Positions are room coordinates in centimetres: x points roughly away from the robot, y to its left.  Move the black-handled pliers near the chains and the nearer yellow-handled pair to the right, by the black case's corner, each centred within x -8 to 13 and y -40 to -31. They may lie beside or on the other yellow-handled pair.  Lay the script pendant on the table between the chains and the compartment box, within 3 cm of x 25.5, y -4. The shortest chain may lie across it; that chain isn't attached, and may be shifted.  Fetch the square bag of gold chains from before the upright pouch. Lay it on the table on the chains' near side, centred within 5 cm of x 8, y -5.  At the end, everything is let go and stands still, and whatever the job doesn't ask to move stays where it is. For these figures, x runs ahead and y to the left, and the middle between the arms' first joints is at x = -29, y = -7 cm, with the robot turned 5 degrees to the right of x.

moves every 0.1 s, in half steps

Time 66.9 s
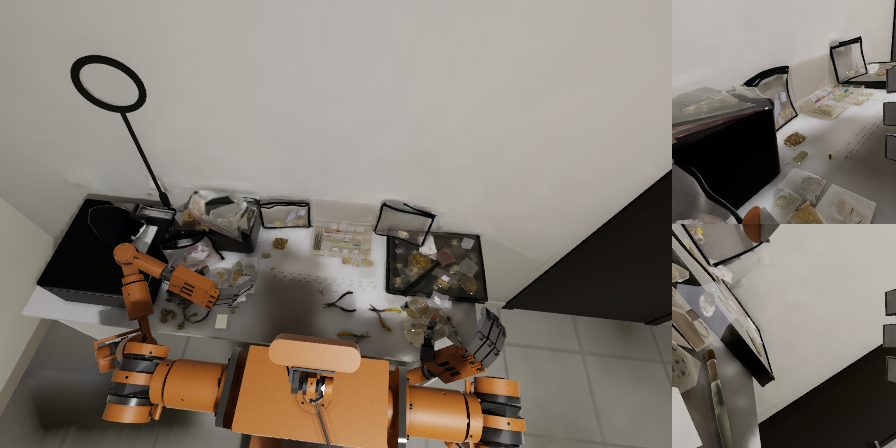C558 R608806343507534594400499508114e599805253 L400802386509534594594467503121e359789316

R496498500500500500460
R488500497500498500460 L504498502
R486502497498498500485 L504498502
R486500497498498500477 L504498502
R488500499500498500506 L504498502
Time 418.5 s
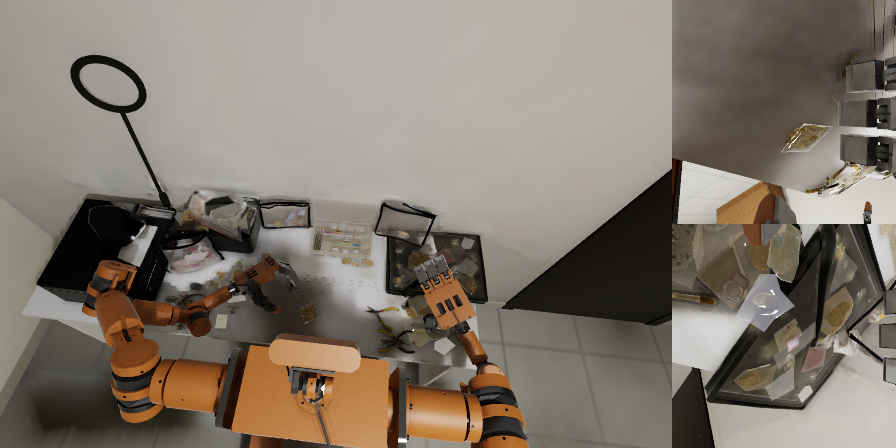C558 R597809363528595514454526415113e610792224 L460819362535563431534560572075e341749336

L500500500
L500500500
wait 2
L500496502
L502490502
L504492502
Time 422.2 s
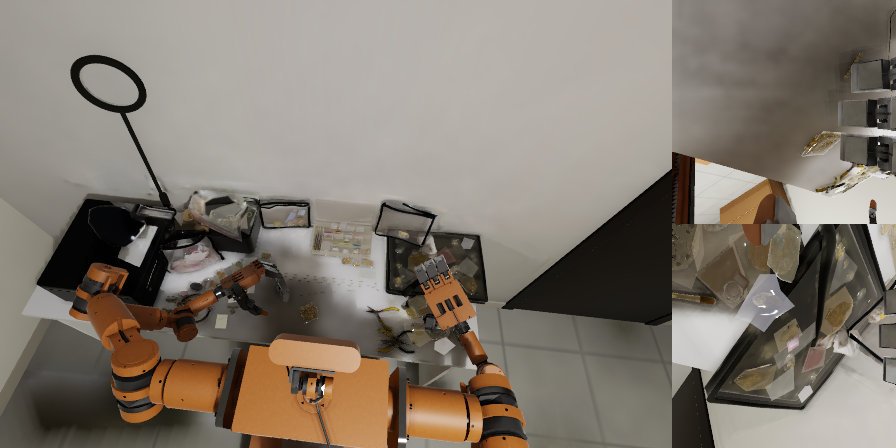C558 R597809363528595514454526415113e610792224 L447820359536563431535559573075e336746332

L494502499
L494502499
L496502498
L496502498
L496502500
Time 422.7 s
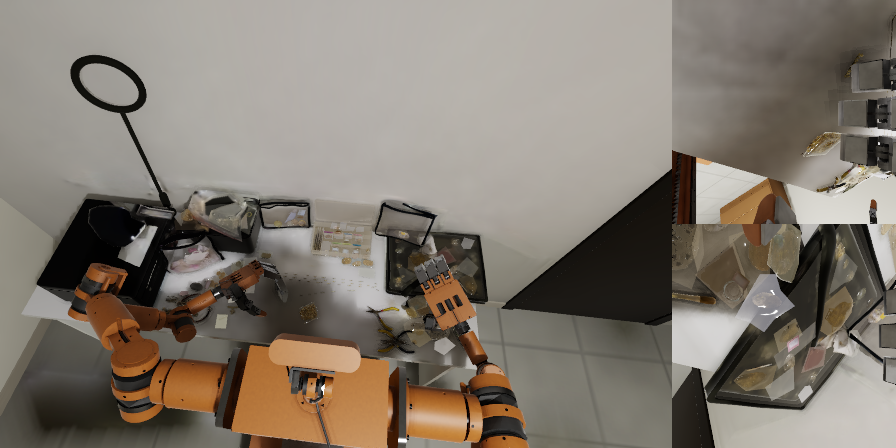C558 R597809363528595514454526415113e610792224 L446820359536563431535559573075e335745332

hold
hold
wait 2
L488502497500498500500
L477502494500494500500
L475502494500492500500
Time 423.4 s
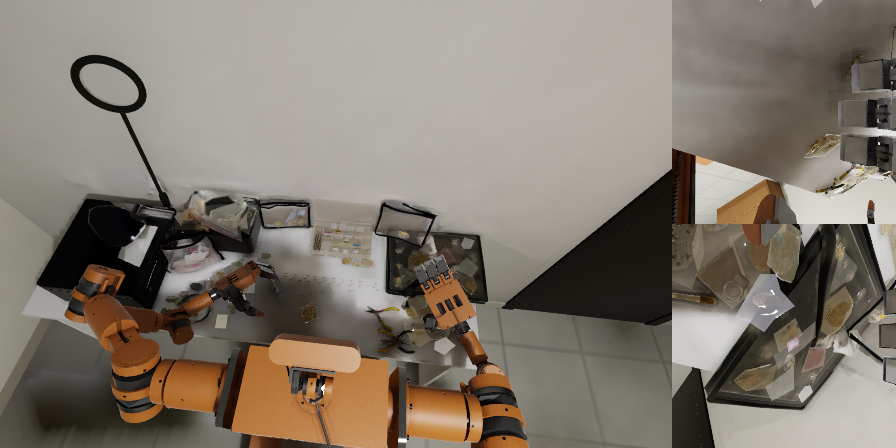C558 R597809363528595514454526415113e610792224 L443820358538563432533559574075e334745330

L475502494500494500500
L475502494500494502500
L478502496500494502500
L476502496500494500500
L475502494500492500500
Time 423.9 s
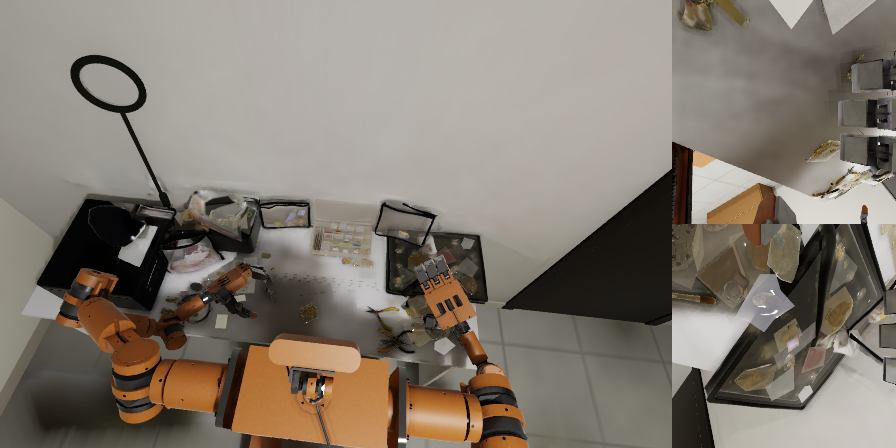C558 R597809363528595514454526415113e610792224 L437820357541563435528559576075e331743326

L475502494498492500500
L475502494498494500500
L496502496500484500500
L516502496500472500500
L524502496498468500500
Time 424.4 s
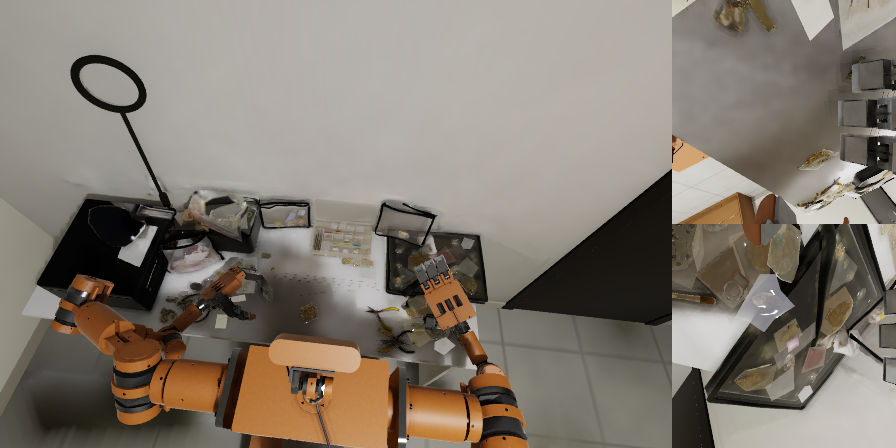C558 R597809363528595514454526415113e610792224 L436821356551564443515559579075e329746322

L522500498498470500500
L524498500498470498500
L524500502498470498500
L524500504498470498500
L522502504498470498500
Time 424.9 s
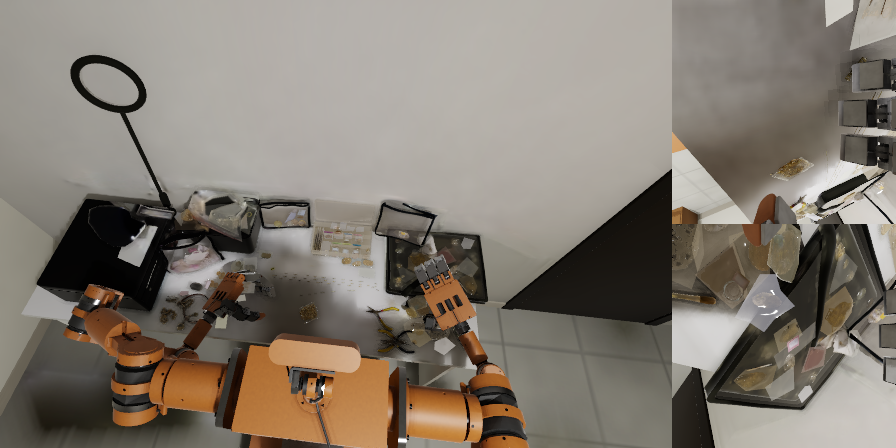C558 R597809363528595514454526415113e610792224 L441821357565564459493559580075e332755320

L514500503498482498500
L505500508498494498500
L501502514
L502502516
L502502516500498502500e508498515
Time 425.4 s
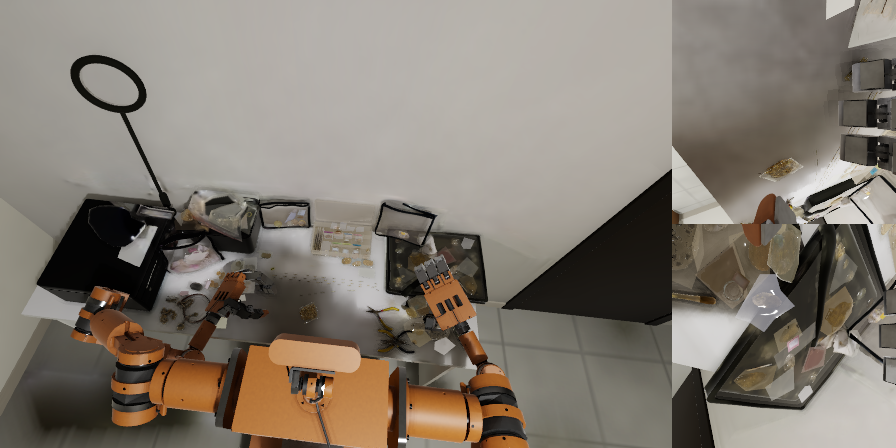C558 R597809363528595514454526415113e610792224 L443821360568563462489560579075e334759320

L499502514e510498517
L499502514
L501500512
L501502510500498500500
L499502510
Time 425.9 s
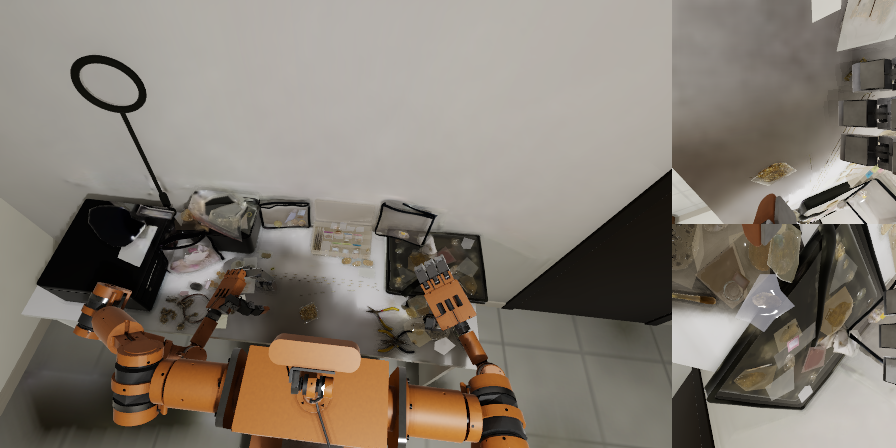C558 R597809363528595514454526415113e610792224 L443821363568563463488560579075e335758322

L499500508
L501502508
L501502508
L499502506
L500500504e508498515
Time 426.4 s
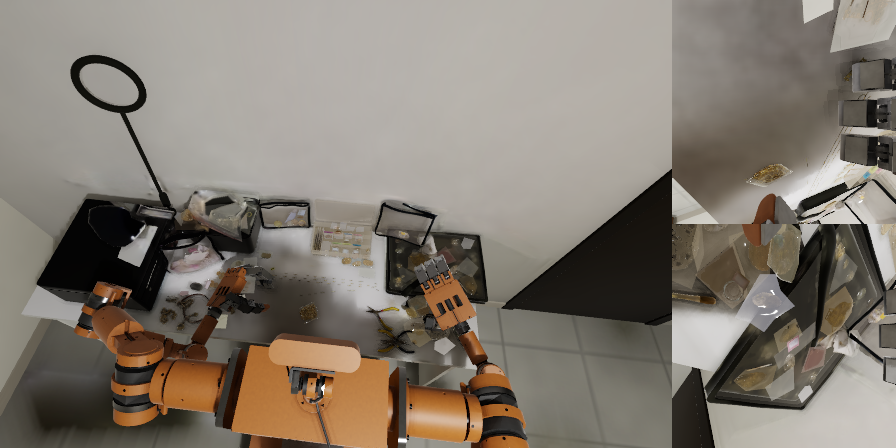C558 R597809363528595514454526415113e610792224 L443821365568563463487560579075e336758323

L500500504e510498515
L499500508500498500500
L499502506
L501502506
L500502504
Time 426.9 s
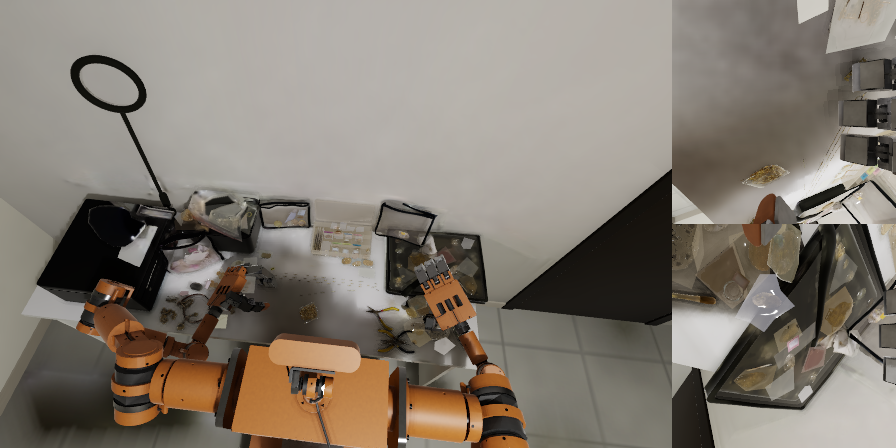C558 R597809363528595514454526415113e610792224 L443821366569563463487560579075e337758325

L500502504
L501500506
L499502506
L498502504e507498513
L500500504e510498515
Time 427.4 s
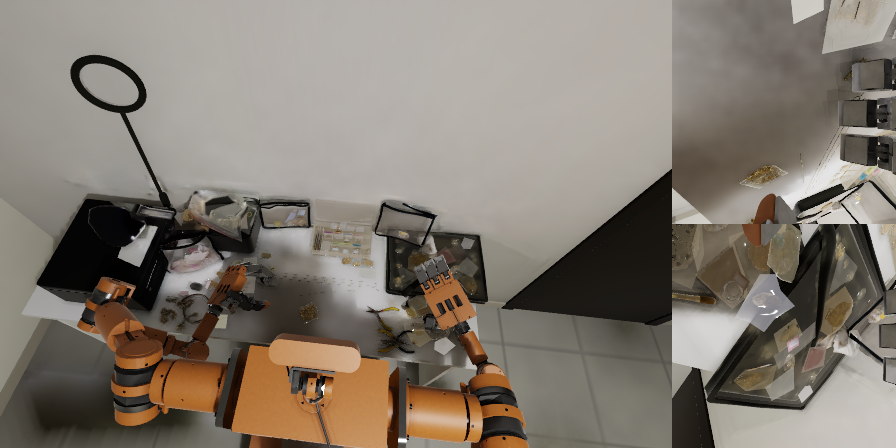C558 R597809363528595514454526415113e610792224 L444821367569563463487560579075e337757326

L501500506
hold
hold
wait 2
L499502512
L500502524
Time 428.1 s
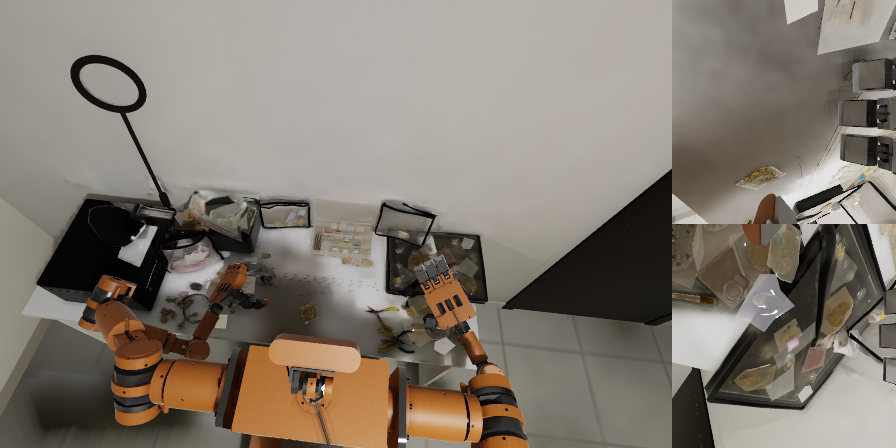C558 R597809363528595514454526415113e610792224 L444821369569563463487560579075e338756327

L500502518
L500500518
L501500526
L500502520
L500500518
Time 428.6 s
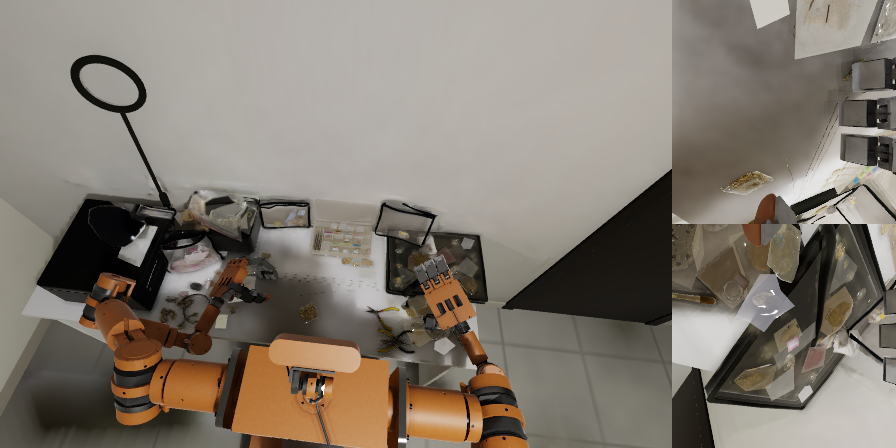C558 R597809363528595514454526415113e610792224 L444821375568563463487560579075e338755329

L502500524
L502502518
L500500518
L500500524
L500502520
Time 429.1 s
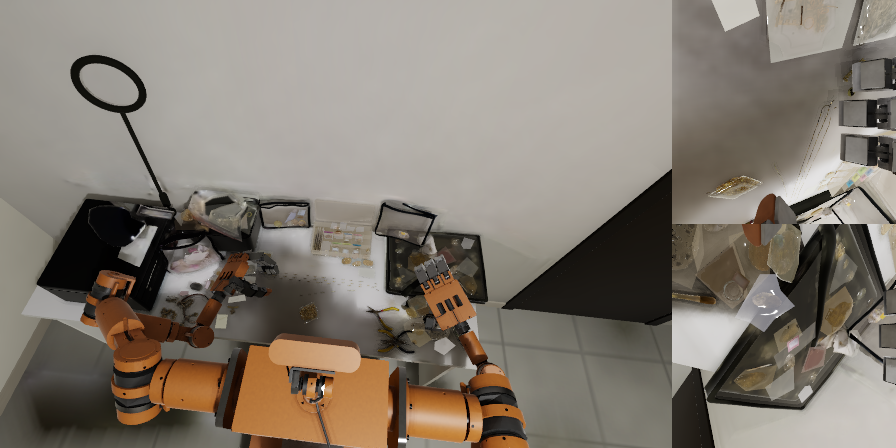C558 R597809363528595514454526415113e610792224 L444821380568563463487560579075e339755330

L500500520
L500500524
L502502518
L503502512
L503500512500502500500
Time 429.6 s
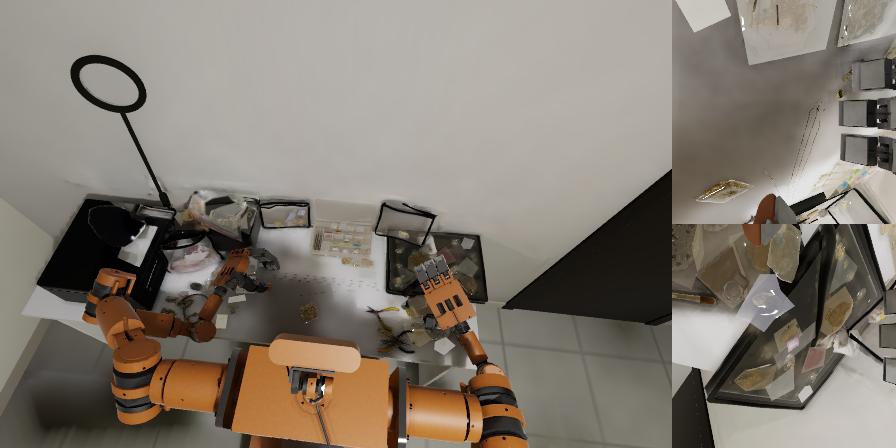C558 R597809363528595514454526415113e610792224 L444821385568563463487560579075e340754332

L503500512500504500500
L505500512500504500500e507492513
L507500509500506500500e508492515
L511500507500508500500
L511500507500508500500
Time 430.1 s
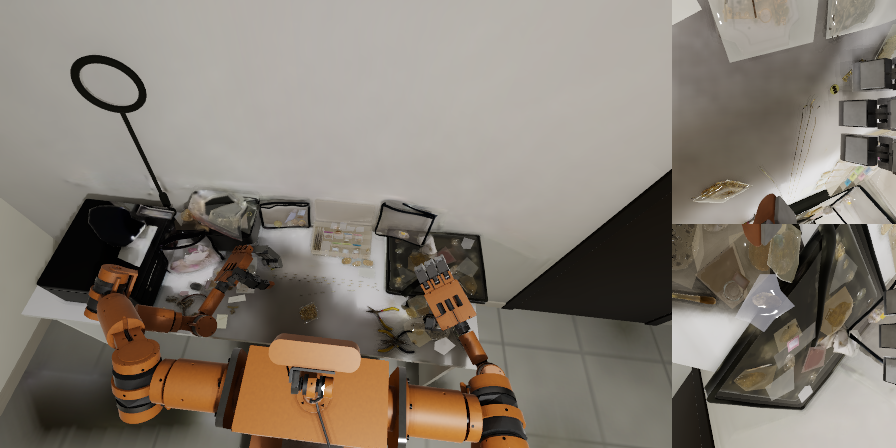C558 R597809363528595514454526415113e610792224 L446821387567563460491560579075e341752334

L511500507500506500500
L512502503500506500500
L514502499500508500500
L514500497500508500500
L512500497
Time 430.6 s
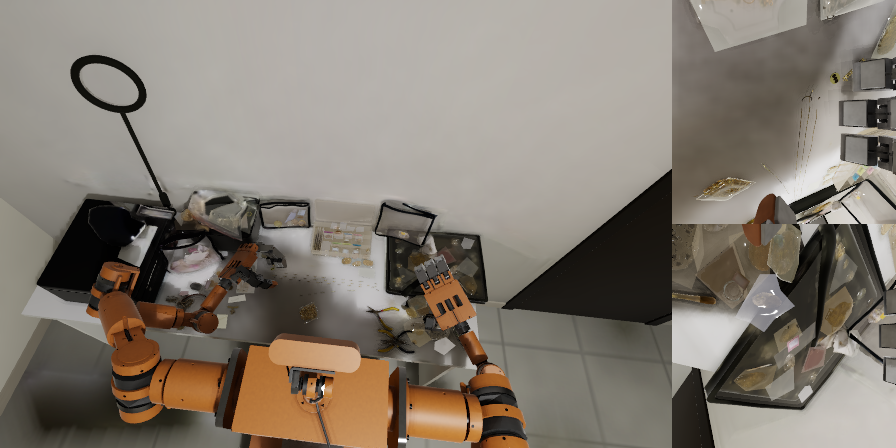C558 R597809363528595514454526415113e610792224 L449821387564563456496560580075e342752336

L510500499500504500500
L510500499500506500500
L508500499
L508500499500504500500
L508500499
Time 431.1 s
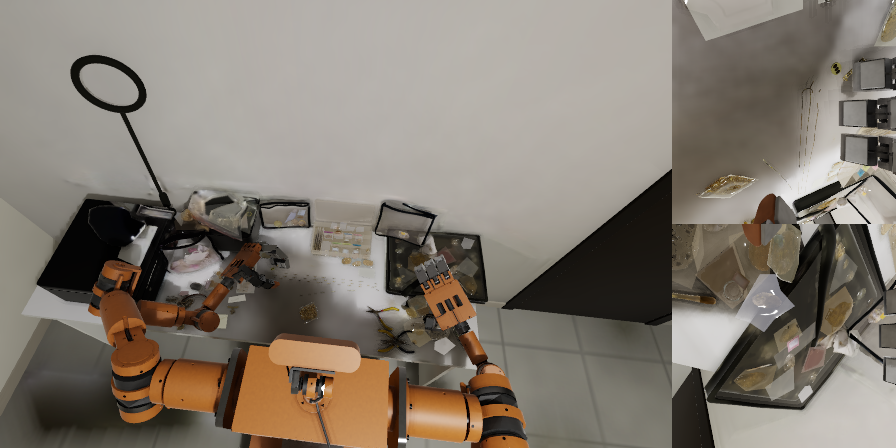C558 R597809363528595514454526415113e610792224 L452821387562563454499560580075e343752337

L508500499500504500500
L506502499
L506502499500504500500
L506500499
hold
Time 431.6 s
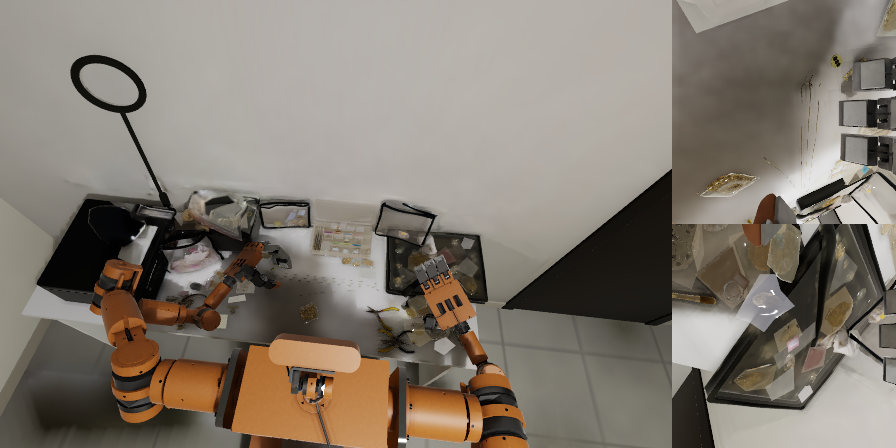C558 R597809363528595514454526415113e610792224 L453821387561563452501560580075e344752338

L504500498
L504502500500502500500
L504502500500504500500
L506500499
L506500499
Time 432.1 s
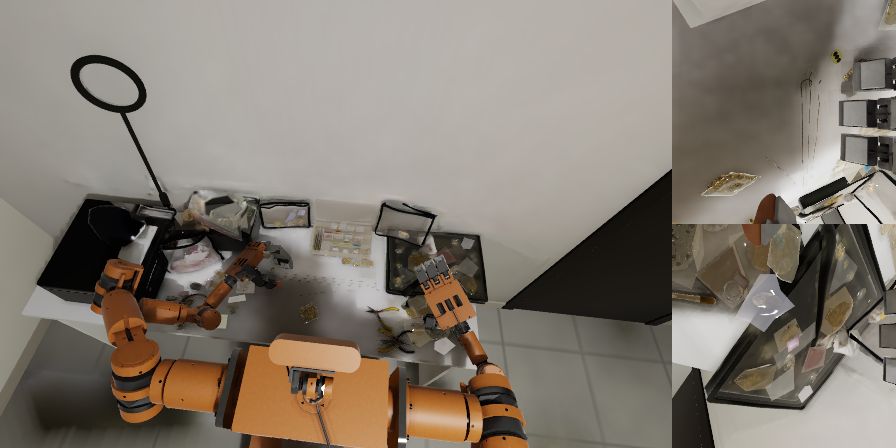C558 R597809363528595514454526415113e610792224 L454821387560563451503560580075e345752338

L504500500500502500500
L504500500500504500500
L504502500
hold
hold
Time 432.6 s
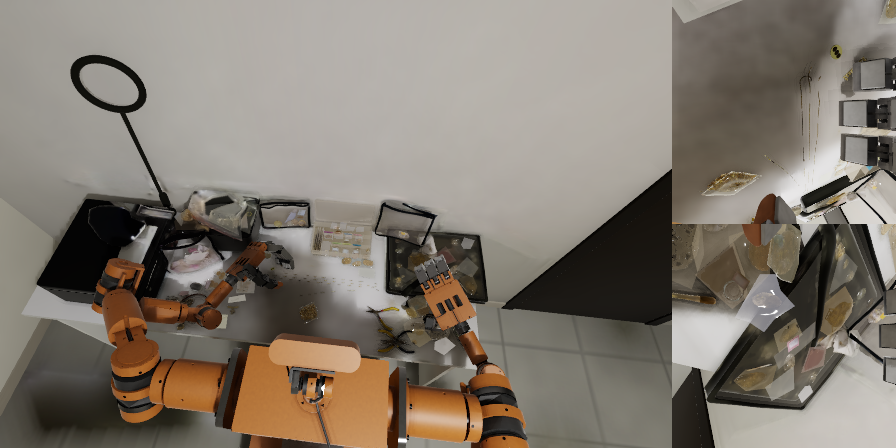C558 R597809363528595514454526415113e610792224 L455821387559563450504560580075e345752339

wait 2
L512500499
L524500498
L522500498500502500500
L522500498
L526500499
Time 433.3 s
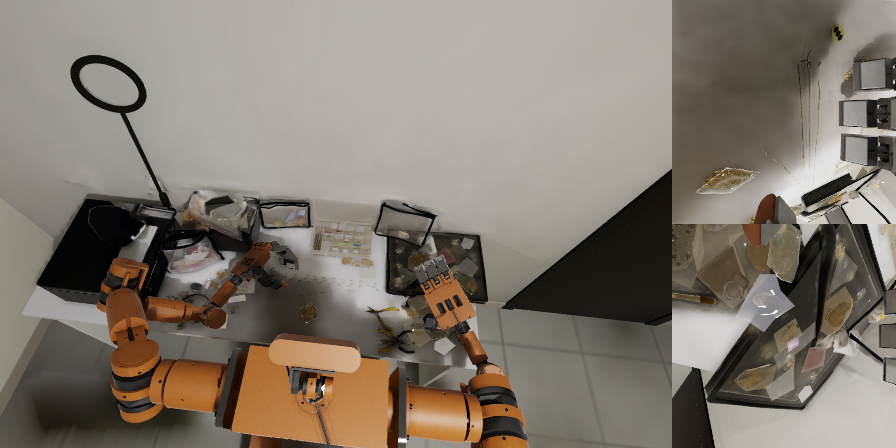C558 R597809363528595514454526415113e610792224 L460821387559563450505559580075e348753340

L522500498
L522500498
L526500499
L522500498500502500500
L522500498
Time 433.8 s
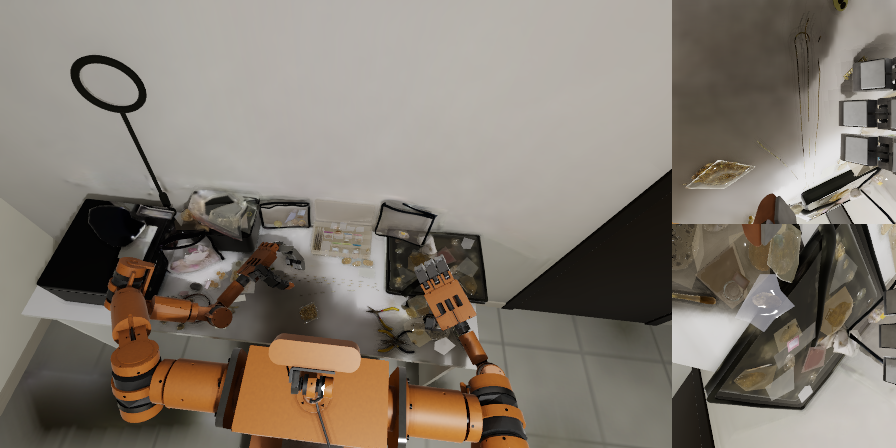C558 R597809363528595514454526415113e610792224 L466821386558563449505559580075e351755342

L526500499
L520500500
L520500498
L526500497
L520500498
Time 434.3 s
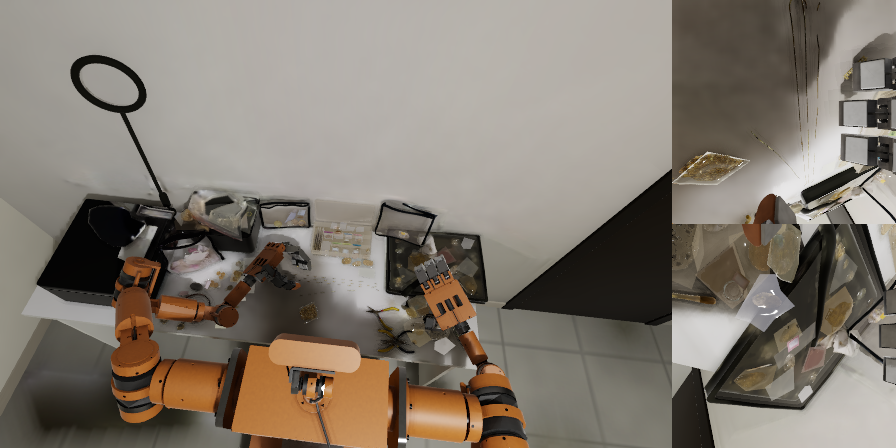C558 R597809363528595514454526415113e610792224 L472821386558564449505559580075e355757343

L520500500
L526502499
L520500498
L520500498
L526500499498498500500
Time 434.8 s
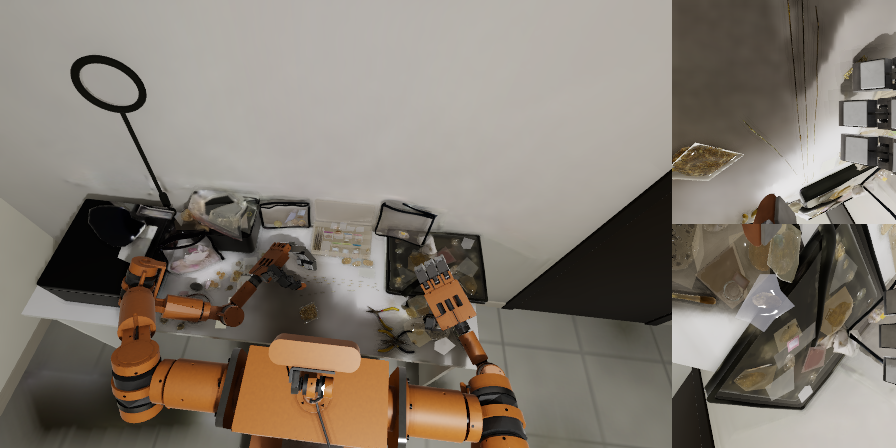C558 R597809363528595514454526415113e610792224 L478821386558564449505559580075e359759344

L522500498
L520500498
L522502498
L522502498e512516497
L520500498e512516495
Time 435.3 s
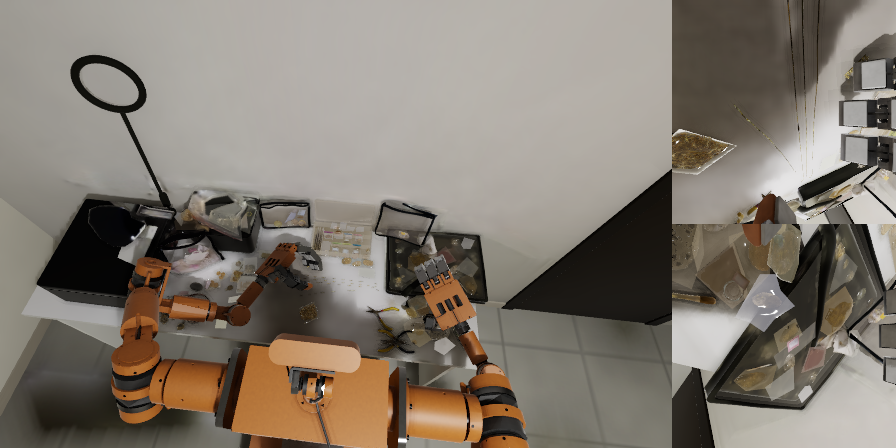C558 R597809363528595514454526415113e610792224 L483821386559563449504560580075e362762345

L518500498500498500500
L516500498
L514502499
L514502499
L512500499
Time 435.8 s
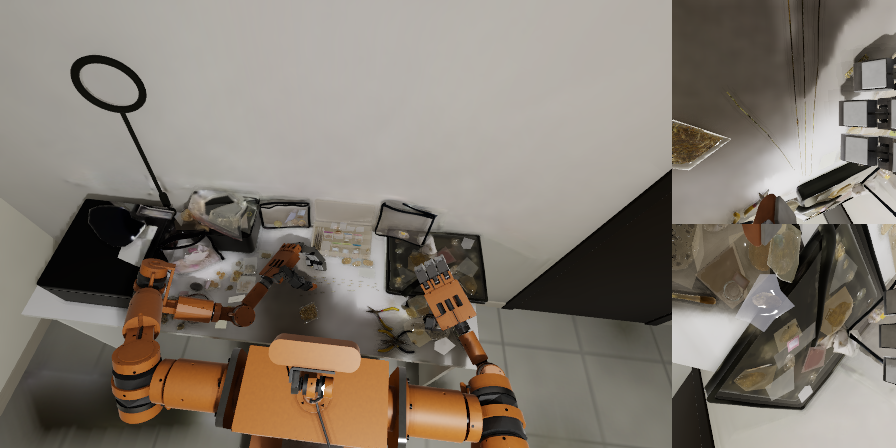C558 R597809363528595514454526415113e610792224 L487821386559563450504560580075e365764345

L512500499
L510500499
L508500499
L508500501
L508502501
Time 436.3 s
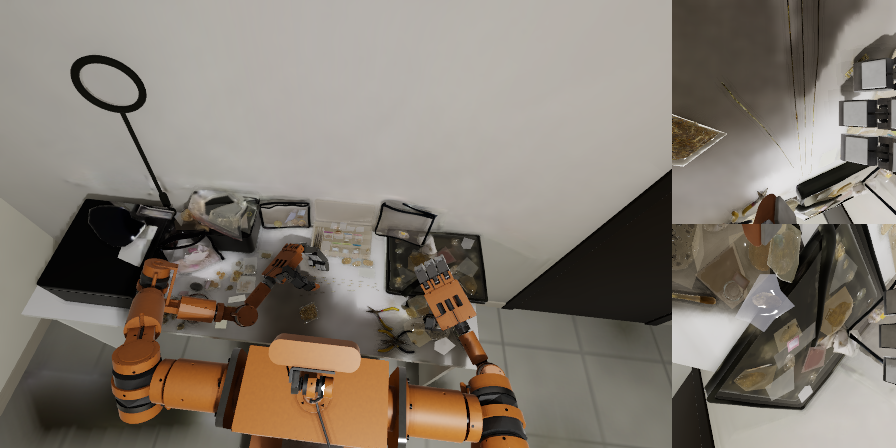C558 R597809363528595514454526415113e610792224 L490821386559563450504560580075e367764345

L506502499
L506500499
L506500499
L506500499
L506502499500498500500
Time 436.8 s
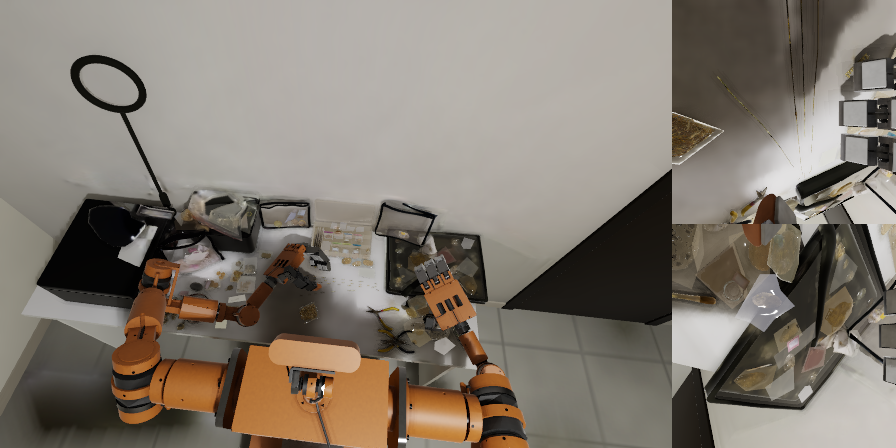C558 R597809363528595514454526415113e610792224 L491821386559563450503560580075e368765346

L504502500
L504500498
L504500500
L504500500
L506500499
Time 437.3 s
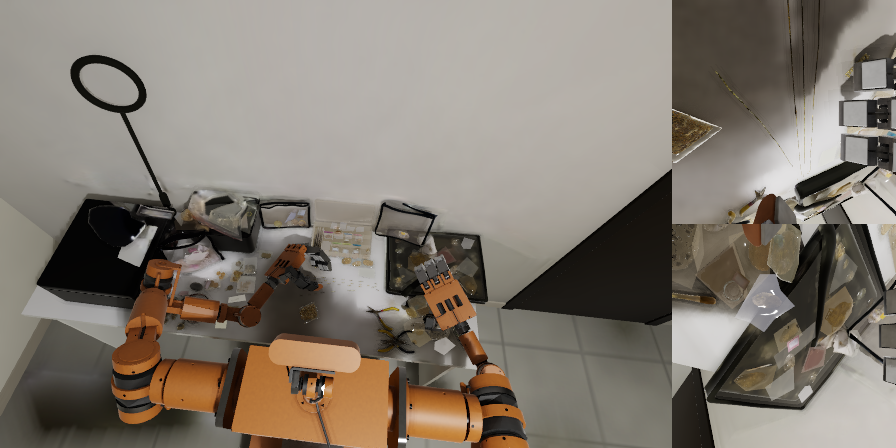C558 R597809363528595514454526415113e610792224 L492821385559564451503560580075e369766345

L506502499
L506502499
L504500500
hold
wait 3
L500496500
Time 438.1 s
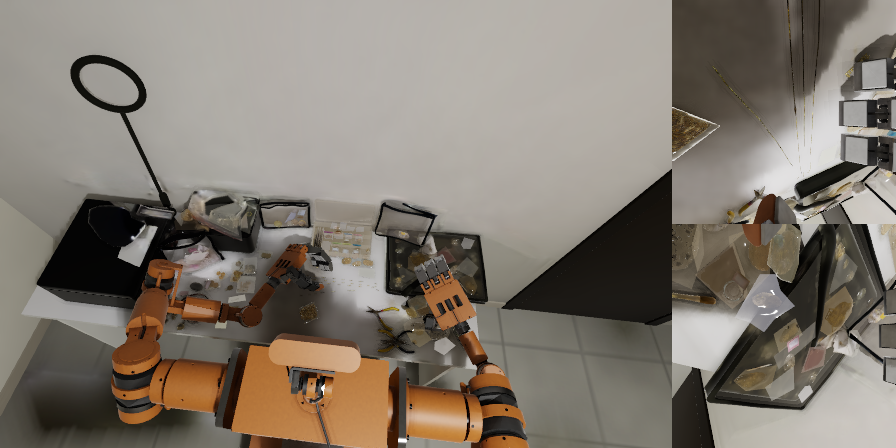C558 R597809363528595514454526415113e610792224 L493821385559563451503560580075e370766346

L500490500
L500482500
L502474500
L496464498
L491456495
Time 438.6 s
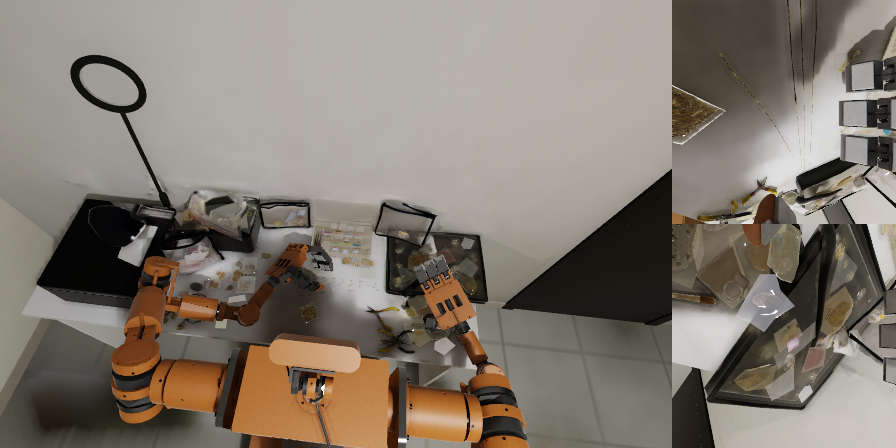C558 R597809363528595514454526415113e610792224 L493816384559564450503560580075e367762347

L481442486
L474436477
L467432471
L463434468
L465444471
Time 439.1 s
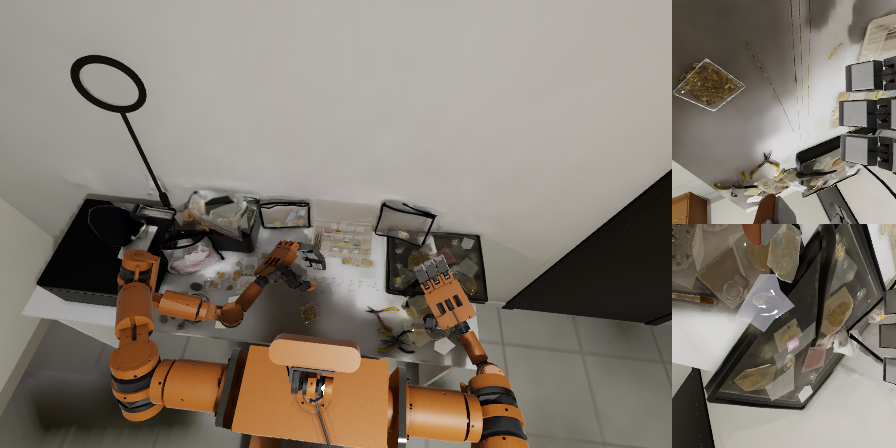C558 R597809363528595514454526415113e610792224 L486799376559563450503560580075e358753347

L474458478e464484485
L487478489e479498488
L496494498
hold
hold
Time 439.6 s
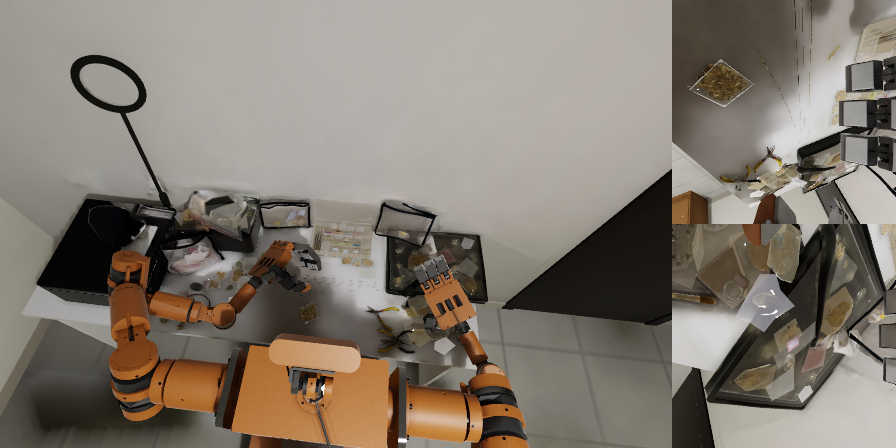C558 R597809363528595514454526415113e610792224 L483795374559564450503560580075e354751345

hold
hold
hold
hold
hold
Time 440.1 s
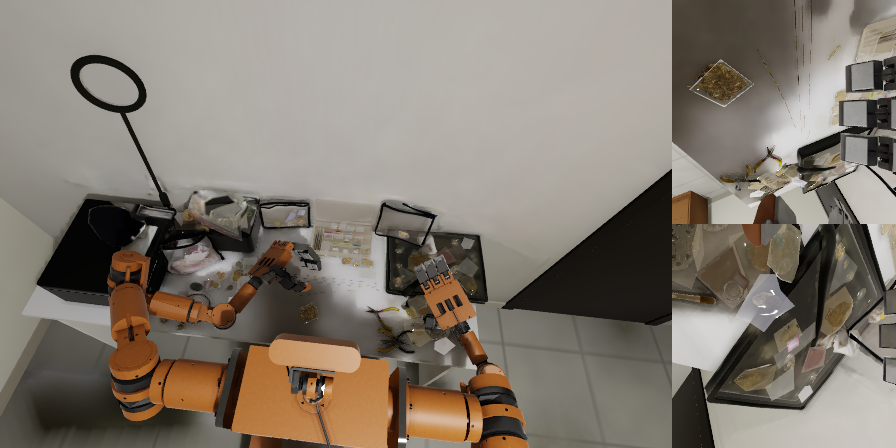C558 R597809363528595514454526415113e610792224 L483795374559564450503560580075e354751345

hold
hold
hold
hold
hold
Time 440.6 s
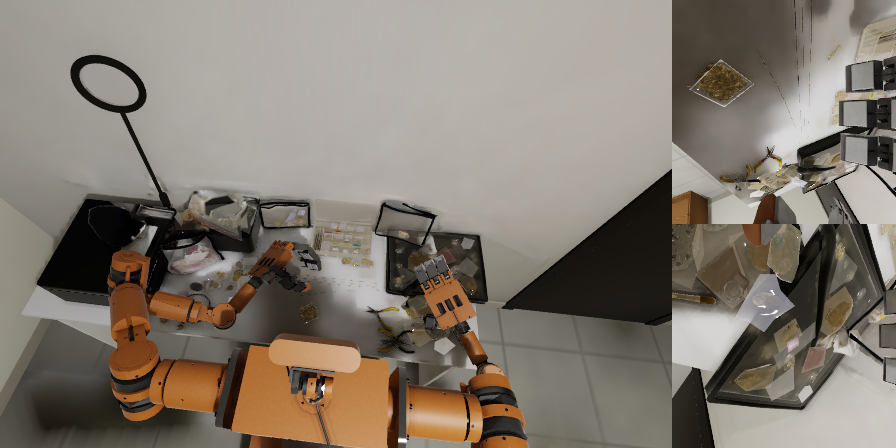C558 R597809363528595514454526415113e610792224 L483795374559564450503560580075e354751345

done
